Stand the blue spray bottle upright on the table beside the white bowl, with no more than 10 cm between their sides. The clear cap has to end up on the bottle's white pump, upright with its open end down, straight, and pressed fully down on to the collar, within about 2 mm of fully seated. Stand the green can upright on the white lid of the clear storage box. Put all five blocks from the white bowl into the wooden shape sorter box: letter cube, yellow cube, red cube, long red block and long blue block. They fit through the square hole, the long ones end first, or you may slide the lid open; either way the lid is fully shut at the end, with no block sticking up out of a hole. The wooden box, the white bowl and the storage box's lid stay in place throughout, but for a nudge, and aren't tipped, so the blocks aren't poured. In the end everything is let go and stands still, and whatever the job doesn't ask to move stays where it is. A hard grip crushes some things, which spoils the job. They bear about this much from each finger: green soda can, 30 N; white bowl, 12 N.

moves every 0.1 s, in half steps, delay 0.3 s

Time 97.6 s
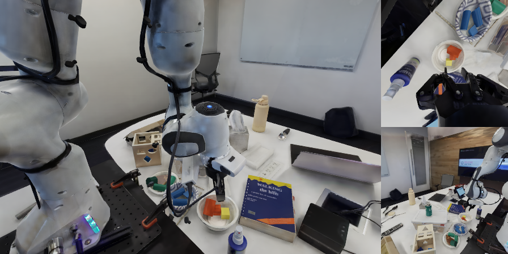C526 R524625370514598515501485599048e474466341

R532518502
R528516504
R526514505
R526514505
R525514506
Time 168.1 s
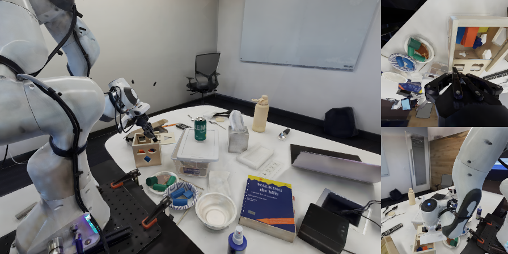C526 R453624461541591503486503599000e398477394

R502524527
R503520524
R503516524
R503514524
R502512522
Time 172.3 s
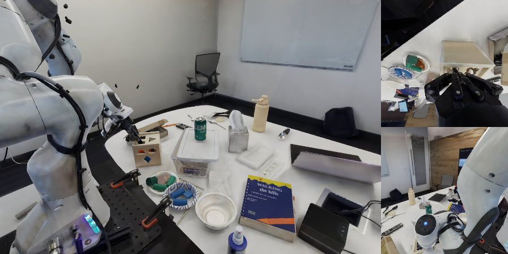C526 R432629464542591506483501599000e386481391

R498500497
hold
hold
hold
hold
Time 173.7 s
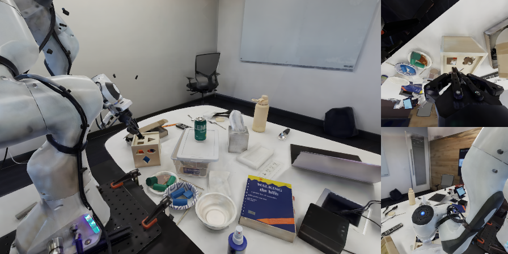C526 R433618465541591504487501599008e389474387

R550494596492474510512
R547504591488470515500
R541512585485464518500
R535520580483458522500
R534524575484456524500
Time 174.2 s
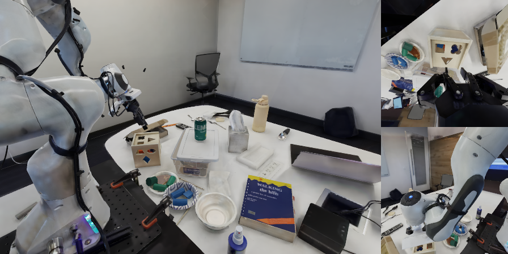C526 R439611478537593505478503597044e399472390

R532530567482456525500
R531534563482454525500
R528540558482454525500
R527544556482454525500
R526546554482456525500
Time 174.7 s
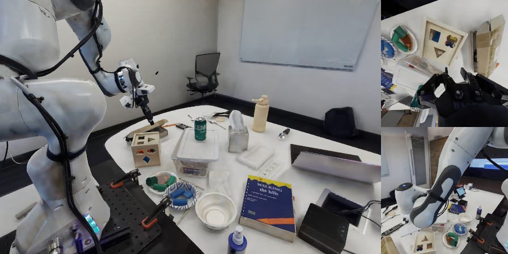C526 R444611489522598504454507588044e413474397

R525548555482456525500
R524550554485458526500
R521550550486462523500
R520548544488468522500
R515546536492478514500
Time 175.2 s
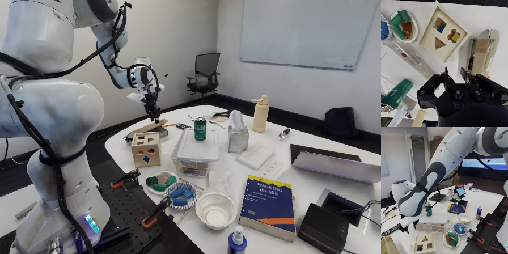C526 R447612496507600497431507572044e425479402

R513544532494482513500
R511544529494482513500
R511542526492480514500
R515542528492480517500
R517542527492484514500
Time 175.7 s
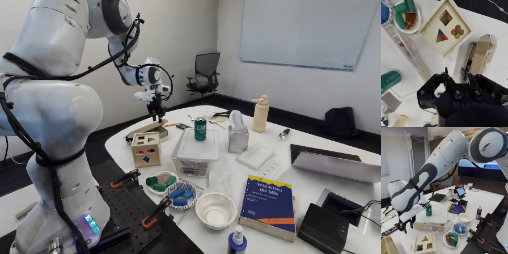C526 R450614501499600491419505559044e431486406

R515542524496490512500
R512540519498494508500
R506540513499496506500
R504536510
R505534509
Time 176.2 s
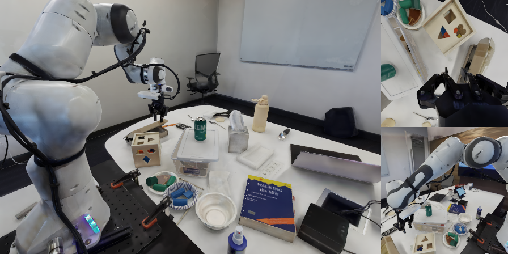C526 R451615503494599486414502550044e434492409

R506532506
R508524505
R506514501
R504502502
R500494500
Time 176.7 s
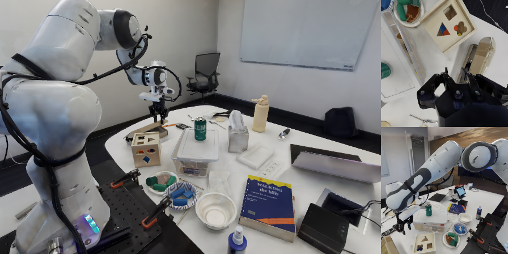C526 R451619505493599486413501549044e435495410

R499492498
R498494497
R497496495
R499496494
R499496494
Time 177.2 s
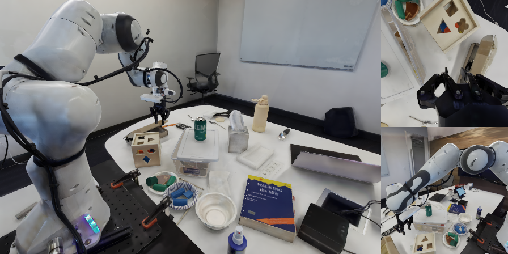C526 R452620506492599486413500549044e436497411

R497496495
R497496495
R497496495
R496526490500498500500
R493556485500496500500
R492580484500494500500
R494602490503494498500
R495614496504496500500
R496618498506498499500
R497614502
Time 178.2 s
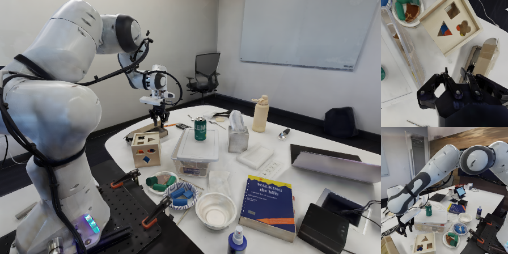C526 R450625502492598484412501548044e436498412

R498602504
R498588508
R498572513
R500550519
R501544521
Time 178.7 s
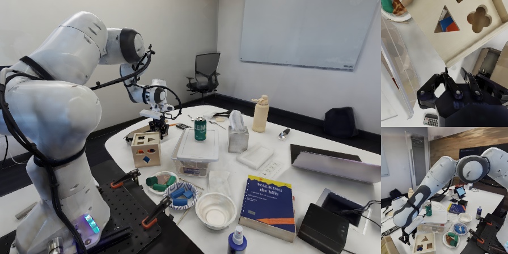C526 R449643498492598484412501547044e436507415

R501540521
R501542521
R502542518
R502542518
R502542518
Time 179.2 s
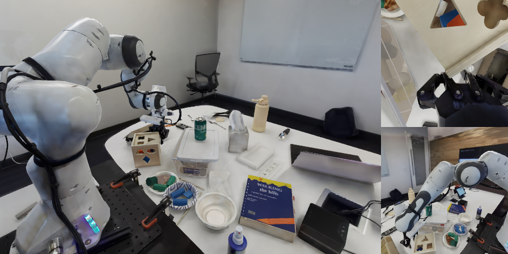C526 R449650497493598484412501547044e436511416

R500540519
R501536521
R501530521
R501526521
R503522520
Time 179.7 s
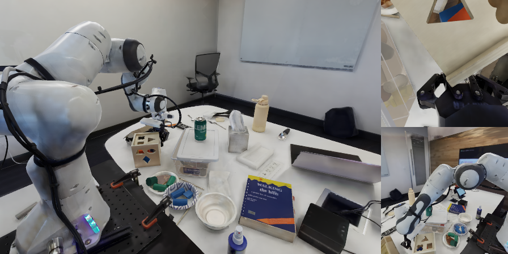C526 R448654497493598484412501547044e436513417

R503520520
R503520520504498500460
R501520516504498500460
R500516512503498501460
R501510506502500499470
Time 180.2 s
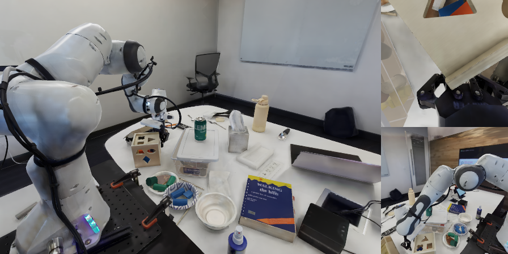C526 R448655498493599485412501547042e436515417

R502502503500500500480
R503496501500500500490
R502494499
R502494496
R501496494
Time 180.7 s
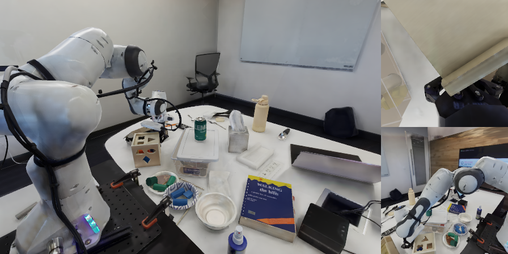C526 R448658500493599486411500546000e436518417

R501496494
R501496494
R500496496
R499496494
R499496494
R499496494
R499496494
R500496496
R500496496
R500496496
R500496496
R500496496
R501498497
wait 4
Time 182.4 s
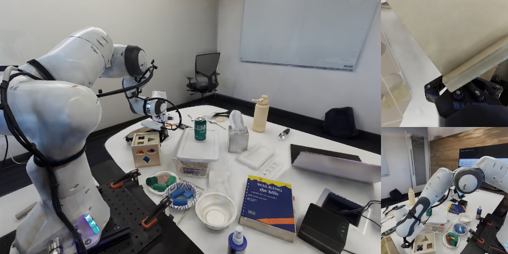C526 R448657499493599486411500547000e436517417

R504454507
R508410514
R510368517500500500540
R512342519500500500540
R511336514500500500540
R509340511500498500531
R499380506502484499521
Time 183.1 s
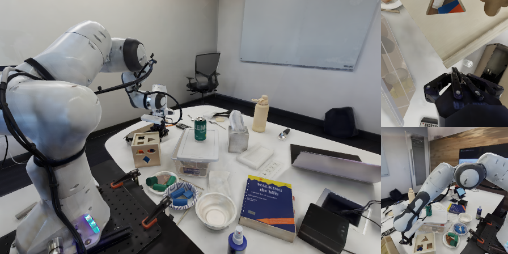C526 R449646502493599486411500546008e436511416

R489418502504468500512
R480460498504456500500
R476486496507450500500
R475500497507448500500
R478502502510448501500
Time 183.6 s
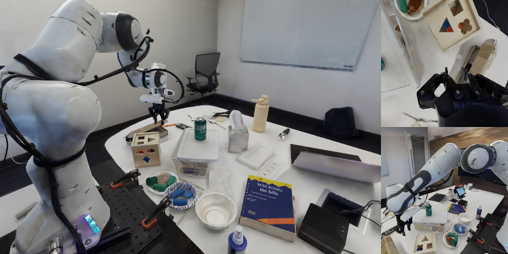C526 R451621505494599487409499541044e436496411

R480502505512448500500
R481502507512448500500
R479502508513448502500
R479504508513448502500
R480504510514448501500
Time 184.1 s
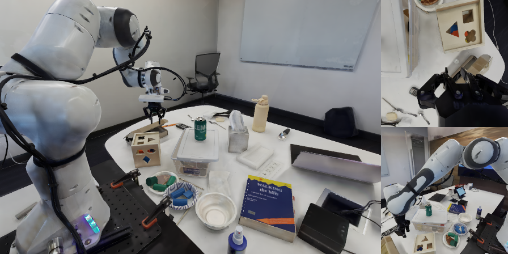C526 R446619504497599488400498505044e435493409

R480504510514448501500
R482502509514452501500
R482502509513454502500
R486502508510464501500
R486502508510464501500
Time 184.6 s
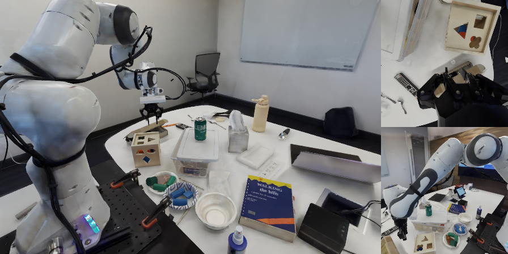C526 R441619504500600492404498472044e435490408

R487502510512464500500
R488502512512468500500
R495502510510480501500
R499500510508490502500
R503500512507496500500
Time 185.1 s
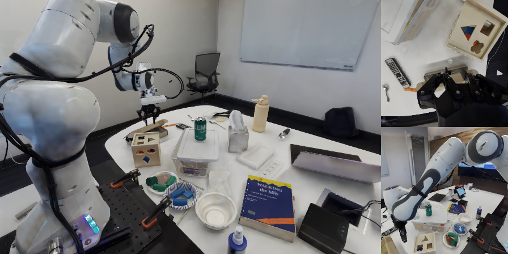C526 R438620504501600496415498448044e436489407

R505500511506498501500
R504500514506500501500
R503502512506500501500
R503502512
R501504509
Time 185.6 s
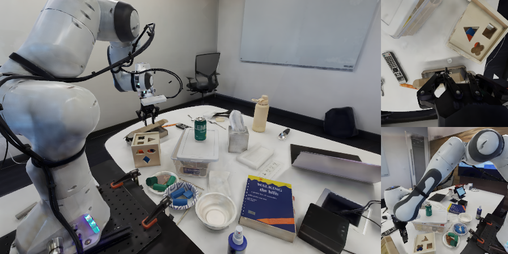C526 R437620503500600497419499442044e436488406

R499504506
R498504504
R498504501
R498504501
R498504501
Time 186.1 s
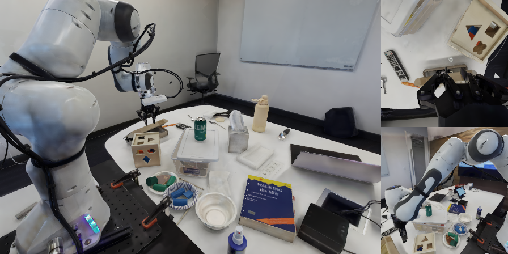C526 R437619505500600500419500442044e437488406

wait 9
R494528501
R487558501
R483576499
R487592501
R493596504
R501590509
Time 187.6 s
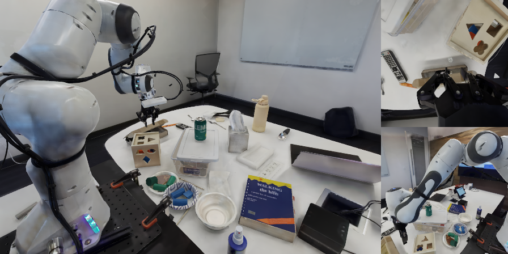C526 R436623504499600500419499442044e437490408

R507566512501502494500
R510556513500502493500
R510546513500502493500
R510540513500502493500
R509538511500502493500
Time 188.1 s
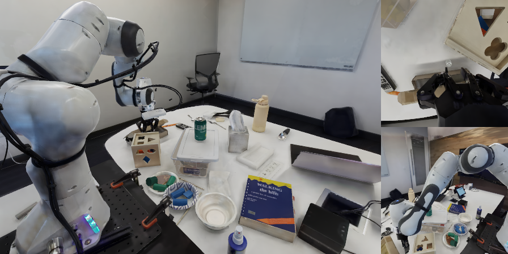C526 R434639503497600499419497442044e437499412

R511534510502502492500
R511528510502500492500
R510526508500500493500
R510522508500500493500
R511522507500500493500
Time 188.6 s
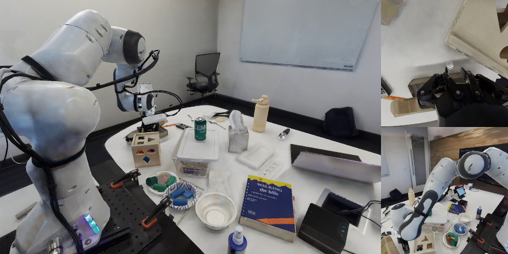C526 R434646503497600500419497442044e437505414

R511520507500500493500
R511514507499500491500
R511510507499500491500
R511504507499500491500
R510502505500500493500
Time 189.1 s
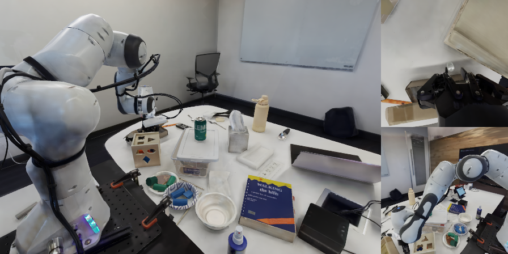C526 R434650503496600500418497442044e437508415

R512502504500500493500
R512502504500500493500
R509502504500500493500
R504502502
hold
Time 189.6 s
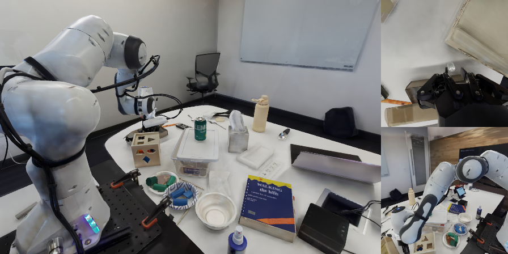C526 R434651504497600500419498442044e437509415

hold
hold
hold
hold
hold
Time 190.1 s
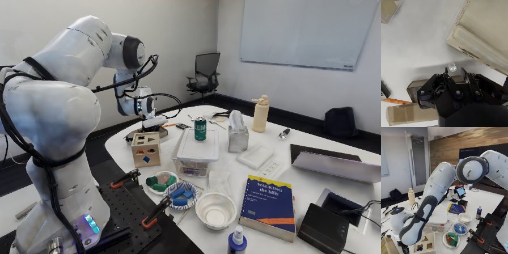C526 R435651505500600500419500442044e436509416

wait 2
R500526500
R499552498
R500550500
R499540503
R500520507
R501506509
R501498509502500499460
R500498504500500500460
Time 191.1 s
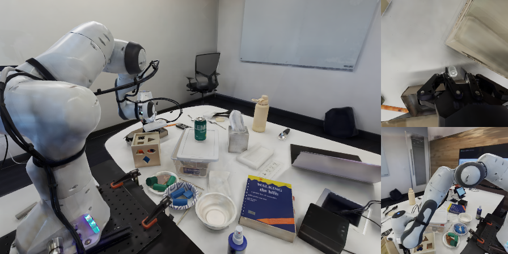C526 R435657503500600499418499442044e436513417

R498500501500500500460
R499502498500500500470
R498502497500500500476
R498502497500500500476
R498502497500500500476
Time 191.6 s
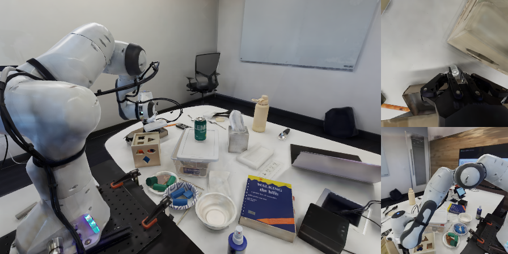C526 R435657505500600500418500442024e436514417

R498502497
R498502497
R500502496
R500502496
R500456496
R500408496
R500362496
R499326491
R498356482
R497352472492502502490
R495352465493502504490
R505346450493502504490
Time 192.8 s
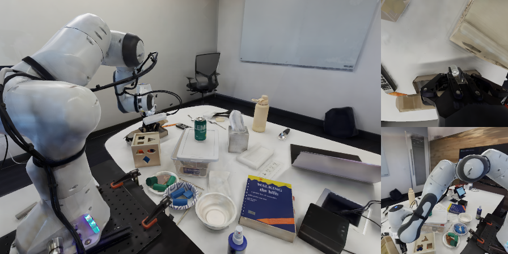C526 R435644508501600503419503442024e436506414

R514336435494502506490
R512374436493502507490
R523386411493502507490
R529394391493500507490
R534408380495500508490
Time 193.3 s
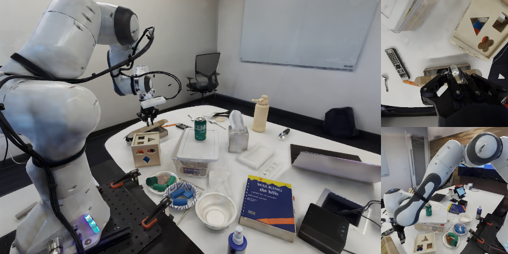C526 R437623508503600503419504442024e435490408

R537416376495502508490
R534424380497502507490
R520442406499500506490
R517456410500502507490
R519466409501502506490
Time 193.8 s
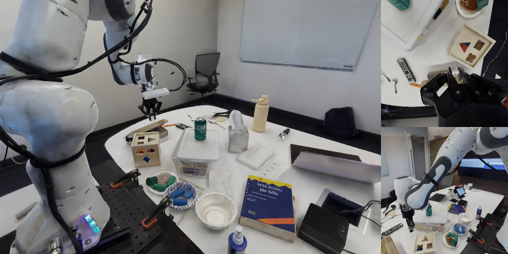C526 R445606493503600500417502444024e438474396

R526470402501504506490
R524472420501502506490
R527472418501504506490
R528472415503504505490
R534474406503506505490
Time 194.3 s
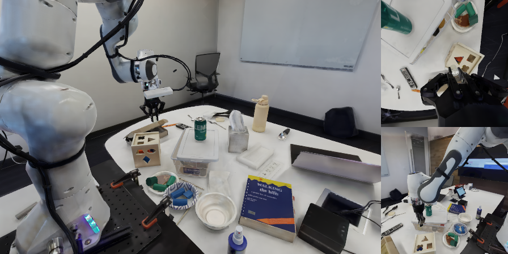C526 R451602479503600499415502447024e438466386

R525474422503504505490
R530474418503504505490
R530474416503506505490
R537474407502506503490
R530476423504504502490
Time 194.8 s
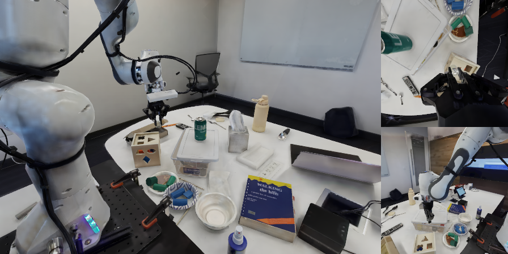C526 R458602465502600498413501451024e439461378

R532474422504504502490
R532476419504506502490
R536476410504506502490
R531476427504504502490
R531476425504504502490
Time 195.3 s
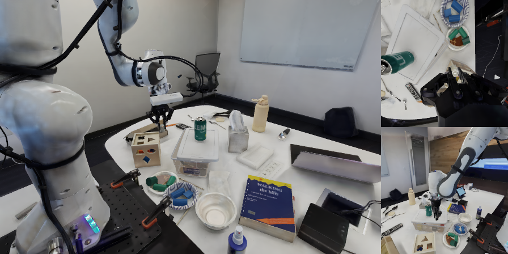C526 R464601454501600498411500454024e439457372

R534476421504506502490
R539478410504506502490
R531478427504504502490
R531478425506504501490
R533478424506506501490
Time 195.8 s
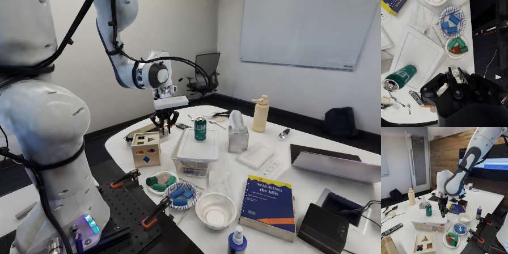C526 R471601439501600498409500459024e438454365

R538478413506506501490
R532478429506504501490
R532478426506504501490
R534478425506506501490
R538480416503506501490
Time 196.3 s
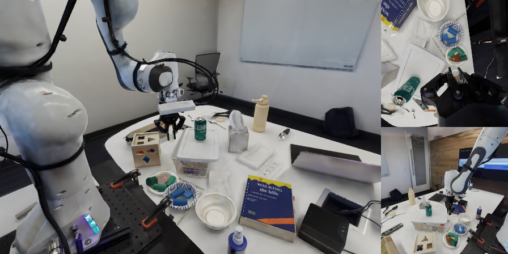C526 R479601426500600498407500463024e437452358

R531480432504504500490
R533480428504504500490
R536480424504504500490
R541480414504506500490
R533480431
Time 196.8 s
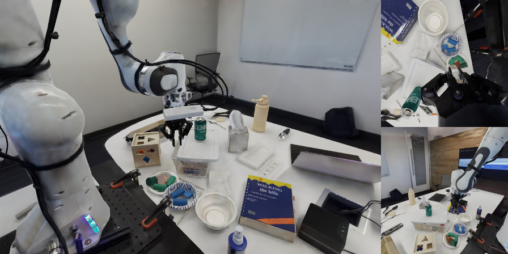C526 R485600413500600498405499468024e436450352

R533480428504504500490
R537480426504504500490
R542482416504504500490
R534482430
R535482427503502498490
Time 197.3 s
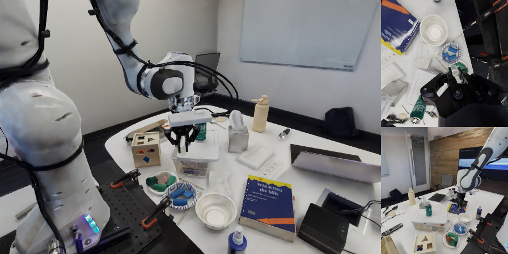C526 R492600401499600498404499473024e435449347

R537482426503502498490
R542482416502504496490
R534482430
R535482427502502496490
R536484424503502498490
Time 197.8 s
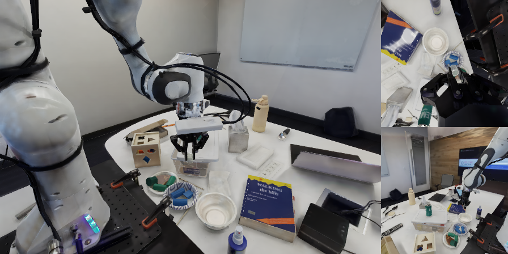C526 R499600388499600499403499477024e435449343

R544484415503504498490
R536484429
R538484428501502497490
R541482426501502497490
R548482417501502497490
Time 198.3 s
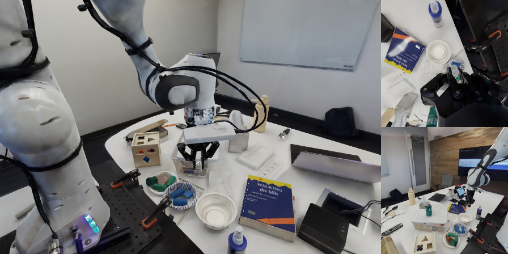C526 R506599374499600499402499482024e436449340

R541482433
R543484429502502499490
R546488425502502499490
R551490415500502500490
R542492430
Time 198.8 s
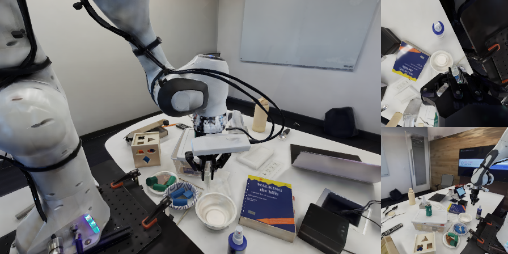C526 R512599362500600500401500487024e437449338

R542500427499502503490
R544506426
R547510420499502503490
R543508432
R539512441
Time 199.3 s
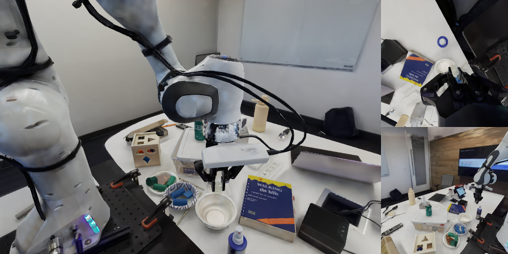C526 R519598349501600500401501490024e439449336

R536512452
R533514459
R531512462
R528510466
R524508471
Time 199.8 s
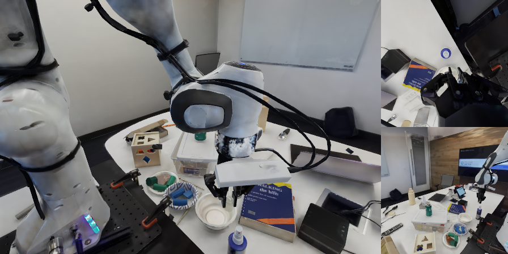C526 R524600338500600498400500491024e445451337

R522504475
R521504477
R522502479
R522502479
R518500484
